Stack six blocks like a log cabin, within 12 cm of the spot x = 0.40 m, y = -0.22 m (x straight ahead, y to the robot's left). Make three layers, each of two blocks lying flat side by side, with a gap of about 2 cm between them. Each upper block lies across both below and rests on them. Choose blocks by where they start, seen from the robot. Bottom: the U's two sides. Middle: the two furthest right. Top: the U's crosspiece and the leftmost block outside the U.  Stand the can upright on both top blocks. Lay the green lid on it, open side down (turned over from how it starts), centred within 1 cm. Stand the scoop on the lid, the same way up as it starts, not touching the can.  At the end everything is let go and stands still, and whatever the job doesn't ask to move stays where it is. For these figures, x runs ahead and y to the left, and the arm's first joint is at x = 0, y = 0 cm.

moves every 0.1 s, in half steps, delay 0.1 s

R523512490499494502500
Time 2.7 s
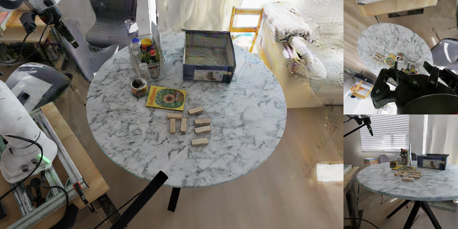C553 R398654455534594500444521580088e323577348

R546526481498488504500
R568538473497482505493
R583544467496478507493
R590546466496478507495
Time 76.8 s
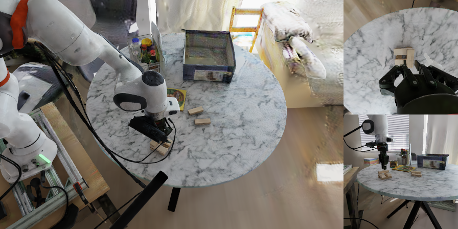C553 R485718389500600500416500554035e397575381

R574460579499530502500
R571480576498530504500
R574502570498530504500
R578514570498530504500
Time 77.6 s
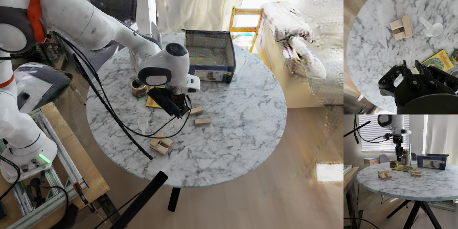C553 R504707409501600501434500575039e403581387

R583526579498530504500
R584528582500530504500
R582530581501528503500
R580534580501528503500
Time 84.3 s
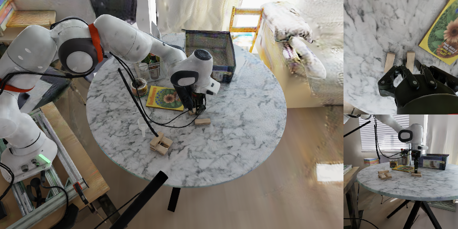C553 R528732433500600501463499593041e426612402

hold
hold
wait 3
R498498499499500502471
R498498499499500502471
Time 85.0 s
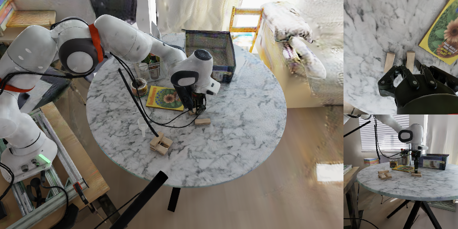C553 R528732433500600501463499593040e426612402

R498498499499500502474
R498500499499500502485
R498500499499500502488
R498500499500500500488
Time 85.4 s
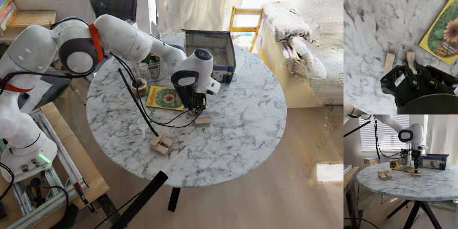C553 R528732433499600501463499593024e426612402

R501500498500500500488
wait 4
R493474492498496499490
R486450484498494499490
R468420454498480499490
R445398424498466499490
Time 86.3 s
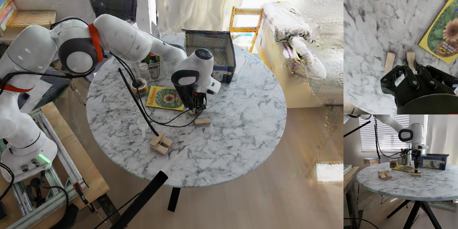C553 R528730433500600501462499593024e425610401

R427408403499460502490
R413426398499462502490
R409448403499462502490
R422468432500470500490
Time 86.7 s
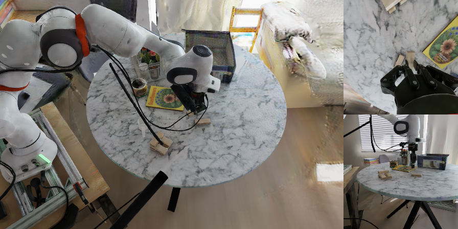C553 R523719421499600500449500586024e420599395

R426480439501470498490
R428486435502470496490
R426490425500468496490
R439488436500474496490
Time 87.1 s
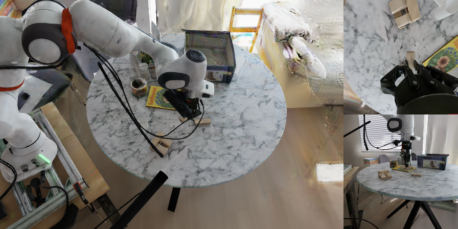C553 R515717411497600500438498578024e416591390

R438486434500472496490
R434486432501470494490
R429488424501468494490
R439490439501474494490
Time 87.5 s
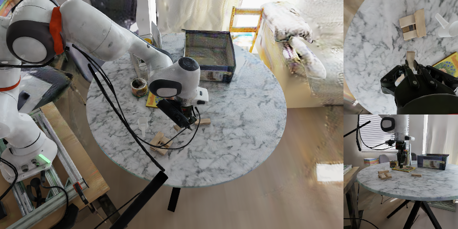C553 R509717401497600500429498571024e412587386

R437492435500474496490
R436494437501472494490
R437496435501470494490
R441496440501474494490
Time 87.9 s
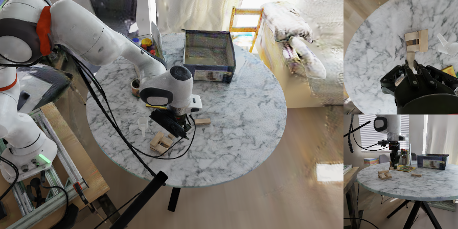C553 R502718391497600500422497562024e408583382

R449502451501478494490
R458506464501480494490
R464510474499484493490
R470510480499486493490
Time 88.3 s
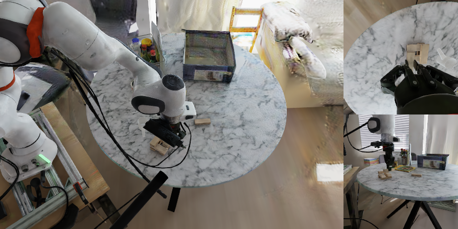C553 R497719383497600500417497555024e406581379

R474506484500488496490
R479506489500490496490
R481506493501492494490
R485508494499494493490
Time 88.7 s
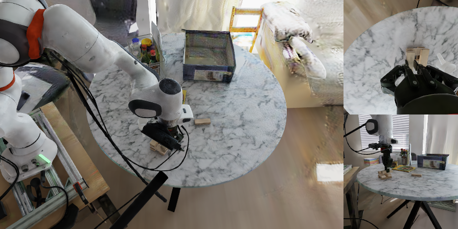C553 R494722381497600500415497552024e406581378

R484510496499494493490
R484510496500494496490
R487508495500494496490
R491504495500494496490
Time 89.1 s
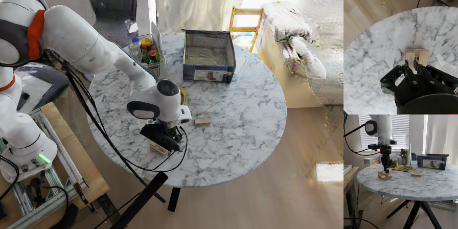C553 R493723381497600500415497552024e406581378

R493502496501494494490
R493502496501496494490
R493502496501496494490
R493502496500496496490
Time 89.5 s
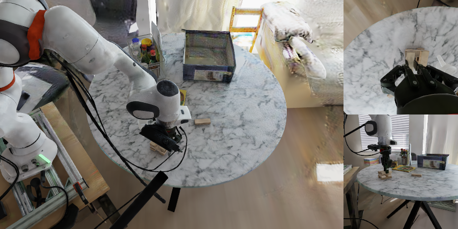C553 R493723381497600500414498552024e406581378

R492500498
R494496499
R496494500
R496492500
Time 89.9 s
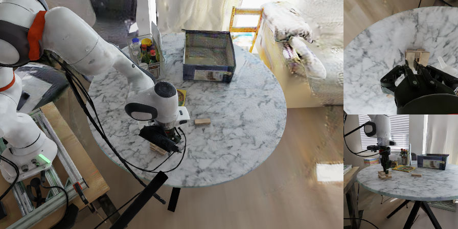C553 R492724381499600500414499550024e406581378

R496494498
R498494499
hold
hold
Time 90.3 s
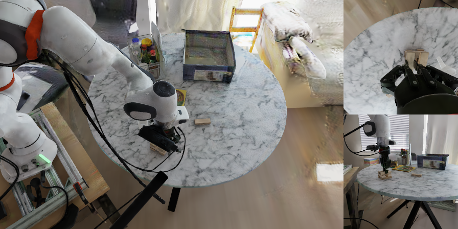C553 R492724381499600500414499550024e405580377

hold
hold
hold
R500502500500500500514
R500502500500500500511
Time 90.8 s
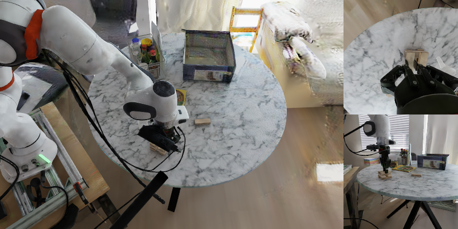C553 R492723381499600500414499550024e405580377

R500502500500500500511
hold
hold
hold
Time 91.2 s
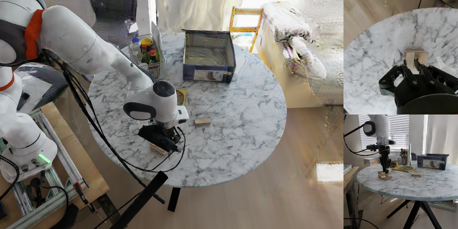C553 R492723381499600500414499550035e404579377

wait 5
R500472500500498500500
R498444499
R495400506500484500500
R489366512499472502500
R472378537499466502500
R459404557499466502500
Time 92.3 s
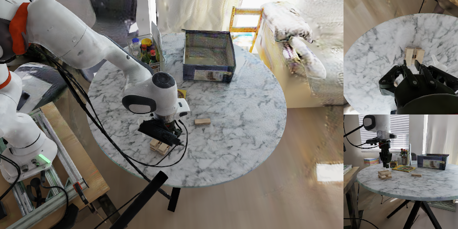C553 R493712382501600500410500543035e399576377

R444438572501466503500
R450470557500476504500
R447486558500478504500
R447492563498478504500
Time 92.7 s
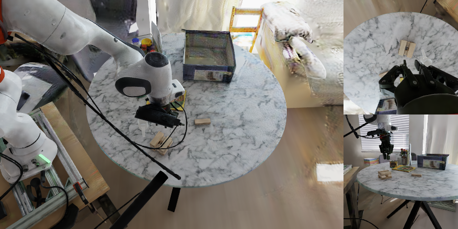C553 R488702392501600501404501528035e389571377

R443494574498476504500
R454492562499480502500
R453490564499480502500
R452490565499478502500
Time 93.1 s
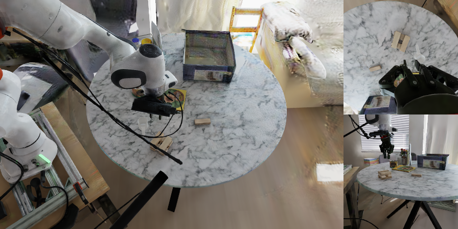C553 R480702403500600500401500517035e386570379

R450492573500476500500
R458492559500482500500
R457492561500482500500
R457492565500480500500
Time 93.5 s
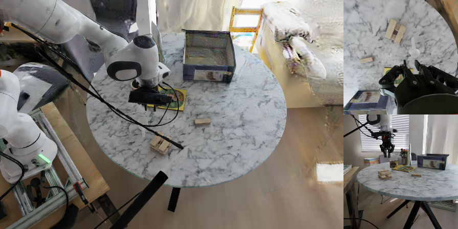C553 R475702412499600500400499507035e383569380

R452492574500476500500
R461494561500482500500
R460494563500480500500
R459494566501480498500
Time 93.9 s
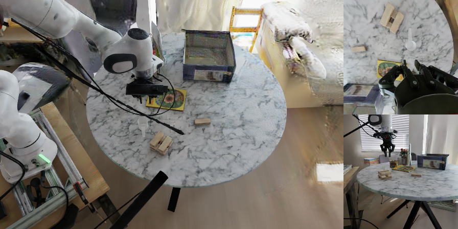C553 R469702422499600500400499497035e381569382

R454494575499476497500
R463492562499482497500
R462492564501482498500
R461492566501482498500
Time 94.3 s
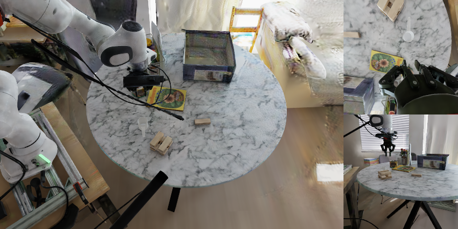C553 R463702432499600500401499485035e379569383

R457494574501478498500
R463494562501482498500
R463494566501480498500
R464494569501480498500
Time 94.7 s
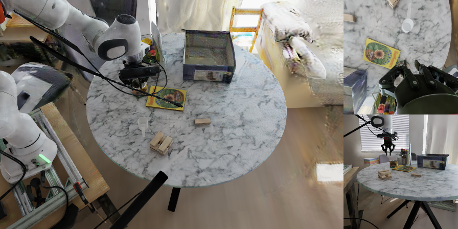C553 R456702442499600500403499476035e378569385

R461494579501478498500
R470494566500482500500
R470498570500482500500
R475500570500482500500
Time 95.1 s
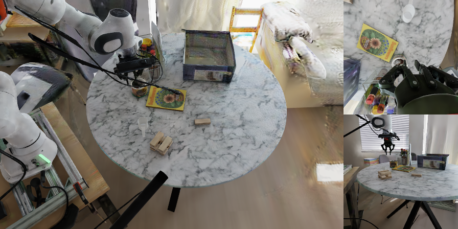C553 R449702452500600500406500465035e377569387

R475504570500482500500
R476506567501484503500
R484506557501488503500
R495516540501492503500
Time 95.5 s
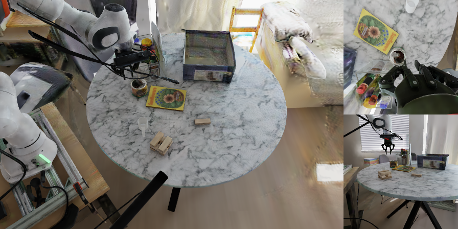C553 R445702459500600500410500457035e377569389

R501522528499494502500
R505526521
R506526519
R505526521
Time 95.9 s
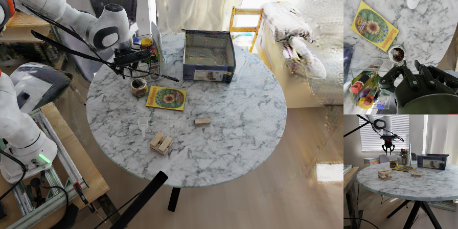C553 R443704461500600499411499454035e379570390

R505524521502498501500
R505524521
R505518521
R506514519
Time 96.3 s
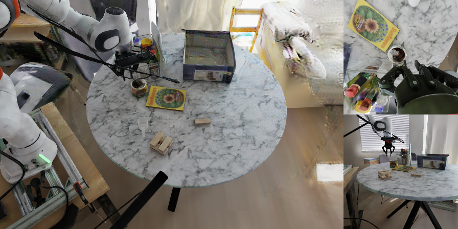C553 R443707462500600499412499453035e381571391

R504508518
R505504516
R507502517
R507502517
R506502514
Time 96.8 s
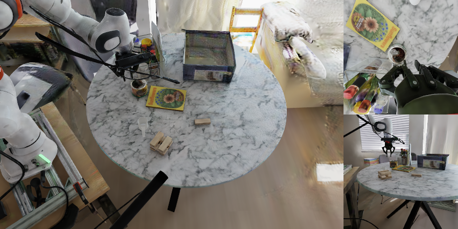C553 R444708463500600500412500453035e382571392

R504504509
R503504504
hold
hold
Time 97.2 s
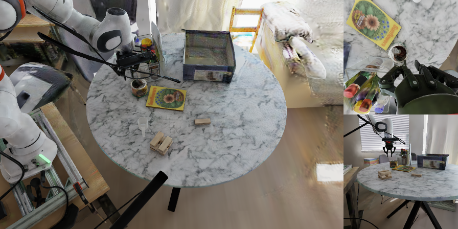C553 R444709464499600500412499453035e383572393

hold
hold
hold
hold
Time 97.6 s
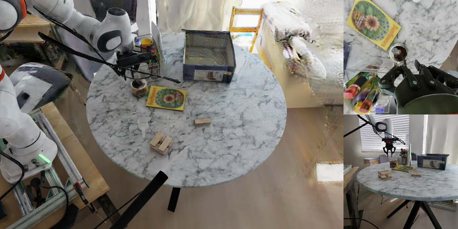C553 R444709464499600500412499453035e383572393

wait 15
R510518489
R521532482
R529542479
R526550489
R519552499
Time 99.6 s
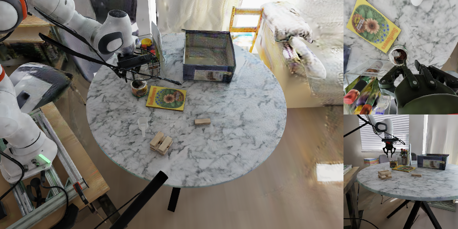C553 R446711462500600499411499454035e384572393

R512550504
R510544507
R510538507
R509534505
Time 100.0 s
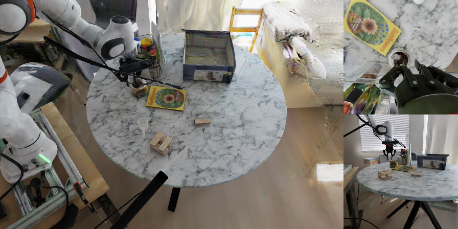C553 R447716461499600499412499453035e388574394

R509530505
R507528504
R504528502
R504522502
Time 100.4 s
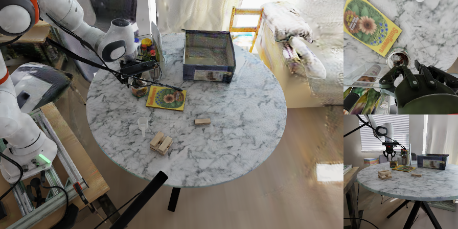C553 R447719461499600499412499453035e390575395

R505518503
R507516504
R506514505
R506514505
R506514505
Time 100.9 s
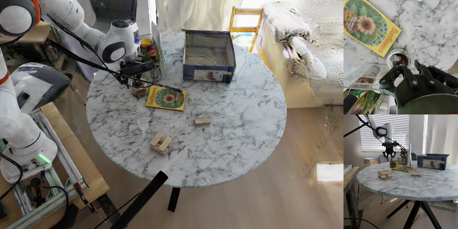C553 R446720460499600499412499453035e390575396

R505512503
R505510503
R504504502
R504500502
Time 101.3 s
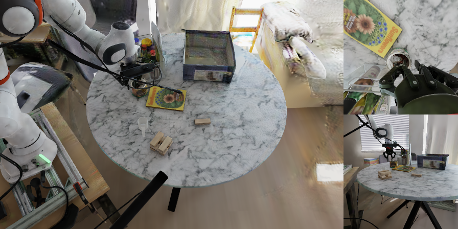C553 R447721461499600500412499453035e391576396

R504498502
R504496502
R504496502
hold
hold
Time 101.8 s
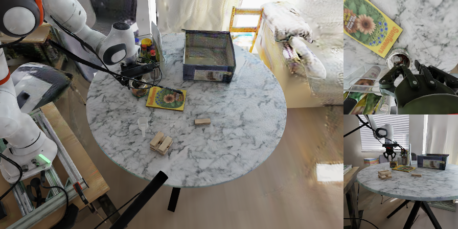C553 R447721461500600500411500453035e392576396

hold
hold
hold
R498500499500500500464
R498500499500500500464
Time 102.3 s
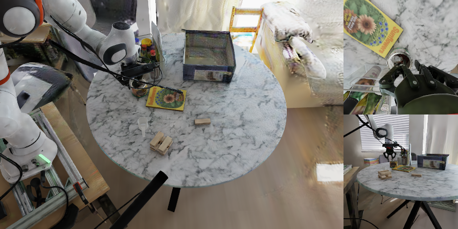C553 R447721461500600500411500453034e392576396

R498500499500500500468
R498500499500500500478
R498500499500500500489
R498500499500500500491
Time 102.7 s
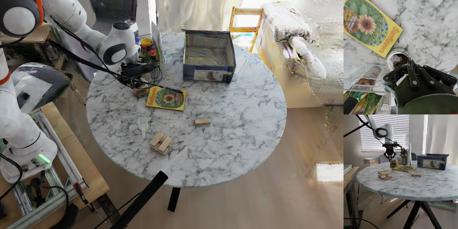C553 R447721461500600500411500453009e392576396

R498500499500500500491
R498500499500500500491
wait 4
R495498493
R491496486
R481496472
R473494457
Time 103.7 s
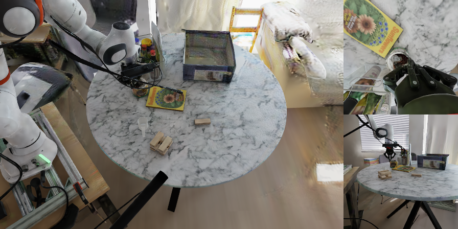C553 R447721461500600500411500453009e391576396

R464494443
R463494442
R467494451
R469494456
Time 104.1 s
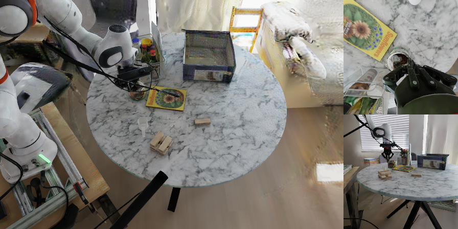C553 R443721454500600499411499454008e388574393

R474494464
R476494467
R478494473
R483494480
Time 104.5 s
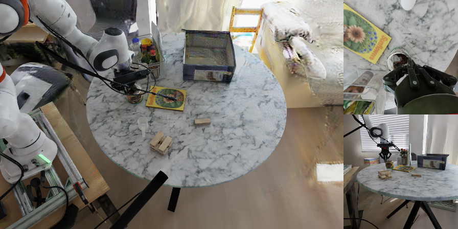C553 R441721450500600498411499454008e386572392

R486494484
R486494484
R487494482
R489494483
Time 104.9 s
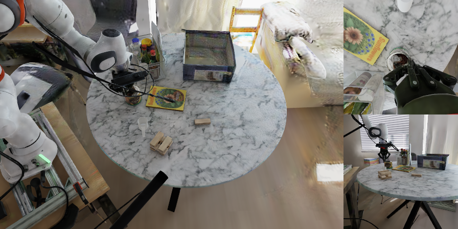C553 R439721448500600498411499454008e384572391

R490494485
R492494489
R492496494
R496494495
